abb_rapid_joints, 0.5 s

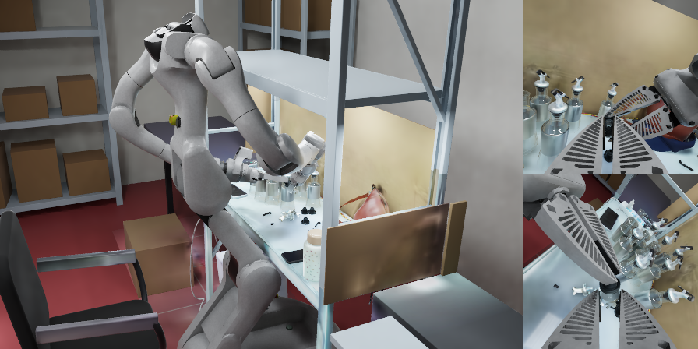R joints -62 -33 -55 -97 -24 1 49, 420 123 149, 11 68 -72, 76 41 50, 33. L joints 131 12 11 -105 -18 -19 -1, 389 143 179, 95 -19 -25, -13 -96 26, 14. Camera -409 -1583 893, 35 87 -34, 93 -38 0
T_ROB_R: MoveAbsJ [-61.9,-32.7,-54.9,-96.7,-24.4,0.7,49.4], vmax, fine, tool0;
T_ROB_R: g_MoveTo 32.6;
T_ROB_L: MoveAbsJ [131.4,12.1,10.8,-105.1,-17.7,-19.3,-1.3], vmax, fine, tool0;
T_ROB_L: g_MoveTo 14.4;

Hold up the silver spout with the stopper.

T_ROB_R: MoveAbsJ [-61.9,-32.7,-54.9,-96.7,-24.4,0.6,49.4], vmax, fine, tool0;
T_ROB_R: g_MoveTo 0.0;
T_ROB_L: MoveAbsJ [130.6,11.8,10.9,-104.1,-17.7,-19.3,-1.3], vmax, fine, tool0;
T_ROB_L: g_MoveTo 0.0;
